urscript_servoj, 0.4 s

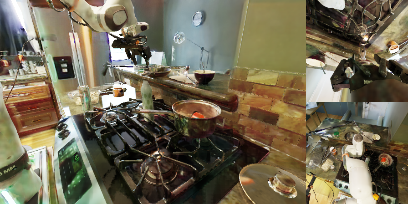R joints 9 -4 11 -122 4 145 -11, 599 223 277, 41 19 -89, -46 89 -2, 76. Camera 179 -528 378, 51 78 -36, 83 -55 -1
servoj([0.1521, -0.0677, 0.1936, -2.1271, 0.0782, 2.5308, -0.1971])
rq_move(34)

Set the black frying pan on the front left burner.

servoj([0.1581, 0.0702, 0.1980, -2.0061, 0.1929, 2.6320, -0.3738])
rq_move(50)
